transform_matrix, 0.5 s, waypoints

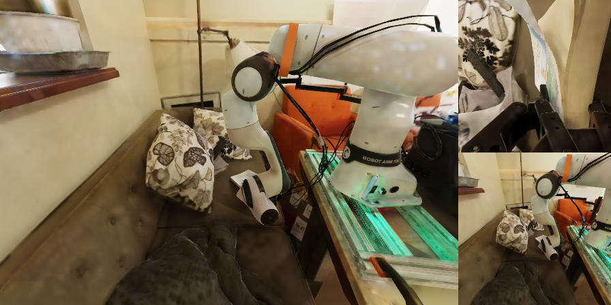R 333 -284 -566, 27 -89 -37, -21 32 -93, 32. Camera 329 484 78, 10 -86 -50, -99 -12 0
matrix: -0.939 -0.211 0.273 0.333 -0.329 0.315 -0.890 -0.284 0.102 -0.925 -0.365 -0.566; gripper: 0.032

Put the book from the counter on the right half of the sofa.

matrix: -0.932 -0.212 0.294 0.333 -0.353 0.348 -0.869 -0.251 0.082 -0.913 -0.399 -0.571; gripper: 0.045
